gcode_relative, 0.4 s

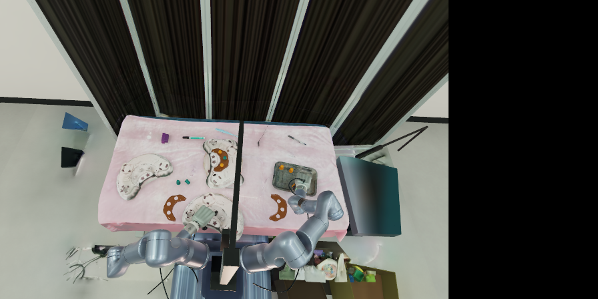R 441 -396 24, 12 35 -93, 94 -34 0, 17, tips -19 97 114, -36 116 137, -40 79 98, -50 82 79, -68 78 74. L 206 77 40, -3 -27 -96, 81 -56 14, 70, tips -8 78 130, 5 139 142, 15 78 86, 28 81 72, 46 79 68. Camera -146 24 1382, 51 0 -86, 4 -100 3

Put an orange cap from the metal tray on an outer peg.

T1 G91 G1 X-8.4 Y19.7 Z33.2 A0.1 B0.1 C4.7 S8.6
T2 G91 G1 X0.0 Y0.0 Z0.0 A0.0 B0.0 C0.0 S48.6
